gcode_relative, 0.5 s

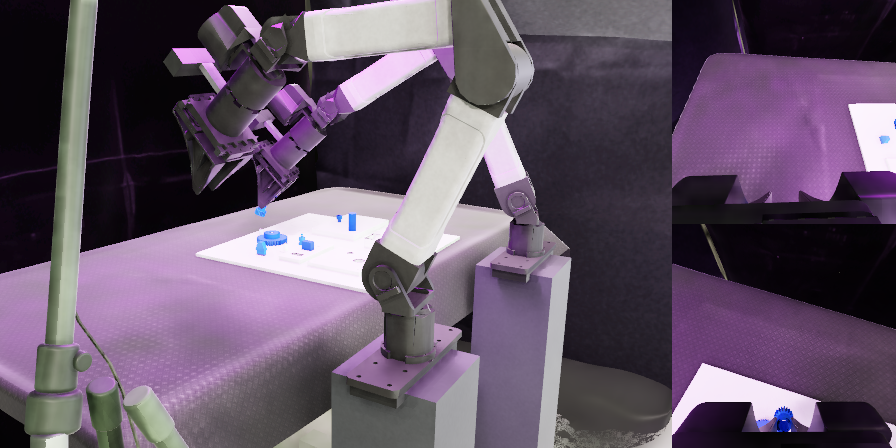R 496 -99 80, 71 22 -67, 29 -96 0, 12. L 311 266 199, 75 -1 -67, 0 -100 1, 28. Camera -328 951 382, 51 -82 -25, -85 -53 0

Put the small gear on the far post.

T1 G91 G1 X0.7 Y-0.1 Z-12.8 A-0.1 B1.2 C0.0 S0.0
T2 G91 G1 X0.0 Y0.0 Z0.0 A0.0 B0.0 C0.0 S27.3
